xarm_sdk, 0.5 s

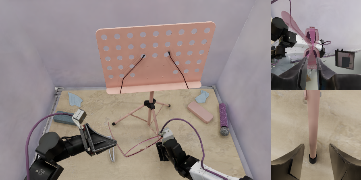R 268 -149 69, 74 26 -62, 36 -93 4, 47. L 151 80 420, 39 -92 2, -21 -7 98, 15. Camera -126 2 1017, 65 0 -76, -1 -100 -1
right.set_servo_cartesian([267.5, -148.6, 69.4, 176.3, -51.3, 23.8])
right.set_gripper_position(458)
left.set_servo_cartesian([150.9, 79.5, 419.9, 88.9, -12.5, 23.2])
left.set_gripper_position(148)

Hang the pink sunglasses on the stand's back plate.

right.set_servo_cartesian([258.1, -120.3, 135.0, 198.9, -65.7, 16.5])
right.set_gripper_position(480)
left.set_servo_cartesian([157.4, 79.2, 428.6, 94.4, -3.8, 26.1])
left.set_gripper_position(0)
